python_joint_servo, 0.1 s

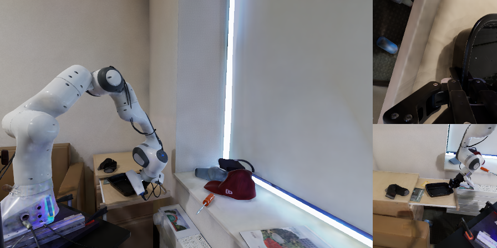R joints -5 45 -13 -121 77 128 -73, 493 -36 -16, 15 64 -75, 17 73 66, 13. Camera -378 -812 530, 88 46 -13, 47 -88 3
arm.servo_j([-0.088, 0.785, -0.229, -2.108, 1.346, 2.230, -1.280])
arm.gripper.move(0.013)

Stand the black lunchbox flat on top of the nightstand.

arm.servo_j([-0.062, 0.633, -0.266, -2.196, 1.267, 2.209, -1.196])
